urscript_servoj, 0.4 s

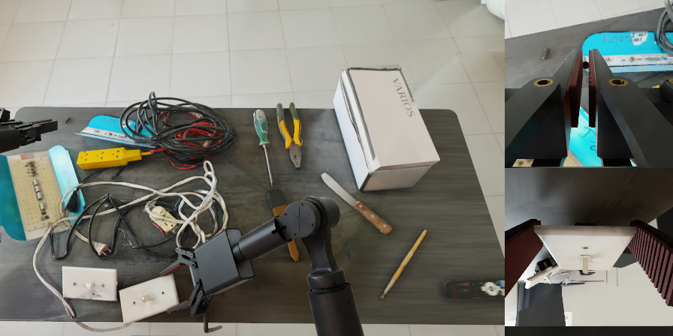R joints -94 91 106 -113 68 104 98, 255 -95 20, -24 71 -66, -95 -32 -1, 69. L joints 22 45 -12 -109 -29 65 -89, 604 202 126, 66 -20 -72, -26 -97 3, 5. Camera 174 -272 764, 45 0 -89, 1 -100 0
servoj([-1.6485, 1.5857, 1.8449, -1.9804, 1.1839, 1.8230, 1.7136]) # right
rq_move(50) # right
servoj([0.3900, 0.7898, -0.2034, -1.9110, -0.5059, 1.1378, -1.5468]) # left
rq_move(240) # left

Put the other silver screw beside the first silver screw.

servoj([-1.6487, 1.5829, 1.8475, -1.9798, 1.1809, 1.8227, 1.7152]) # right
rq_move(172) # right
servoj([0.6085, 0.7932, -0.2091, -1.6727, -0.2330, 0.8254, -1.5581]) # left
rq_move(255) # left
